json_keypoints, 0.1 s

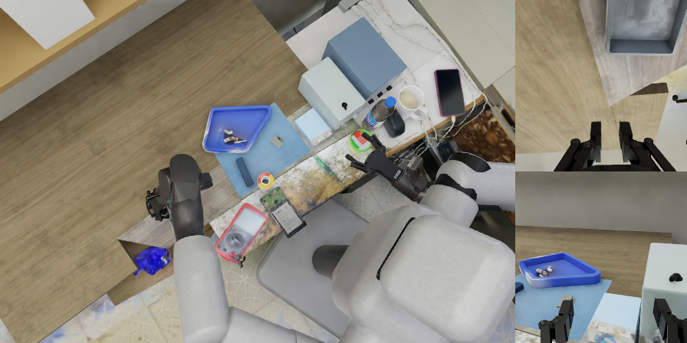R 189 -275 119, 100 -8 5, -8 -100 0, 72. L 573 189 100, 26 43 -87, -86 51 0, 17. Camera 288 112 1173, 9 -16 -98, -84 -54 1
{"right": {"points": [69.9, -265.4, 113.6, 193.1, -229.0, 119.3, 185.7, -320.9, 119.3]}, "left": {"points": [542.0, 137.8, 204.0, 556.8, 198.4, 99.8, 588.6, 179.6, 99.9]}}

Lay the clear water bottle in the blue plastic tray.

{"right": {"points": [47.0, -277.0, 103.8, 172.3, -248.3, 106.9, 159.2, -339.8, 106.5]}, "left": {"points": [545.8, 146.0, 206.7, 560.8, 206.7, 102.7, 592.3, 188.2, 102.8]}}
